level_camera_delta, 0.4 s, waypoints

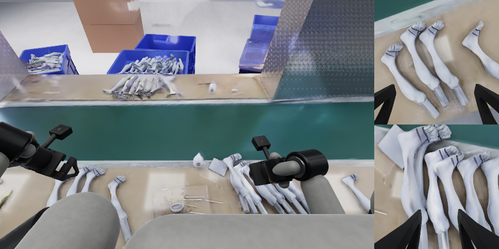R 238 572 318, -8 91 42, 98 -1 20, 41. L -388 513 302, 7 96 25, 95 1 -30, 89. Base. Camera 693, 0 72 69, 100 0 0

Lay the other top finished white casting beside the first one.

R446499508501499501499 L500500500501500501500 B500500501
